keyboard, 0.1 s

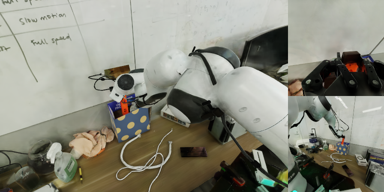R -168 561 851, -23 59 77, 95 -2 30, 41. Camera 902, -2 59 80, 100 4 0

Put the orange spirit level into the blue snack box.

> d2 f22 s4 x40
